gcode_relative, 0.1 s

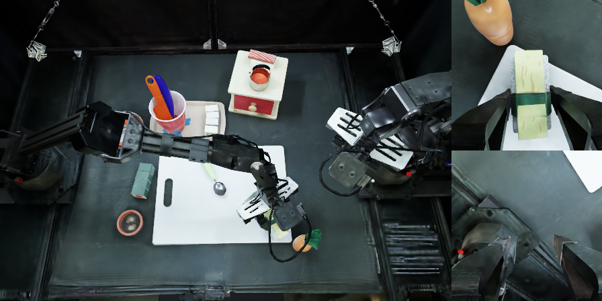R -58 -295 236, 1 -1 -100, 64 77 0, 42. L -156 -151 41, -47 -26 -85, -50 87 1, 36. Camera -309 -28 843, 40 -1 -91, -2 -100 0

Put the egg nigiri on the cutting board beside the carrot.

T1 G91 G1 X0.0 Y0.0 Z0.0 A0.0 B0.0 C0.0 S41.7
T2 G91 G1 X-0.7 Y-0.5 Z-3.0 A0.0 B0.0 C0.0 S0.0
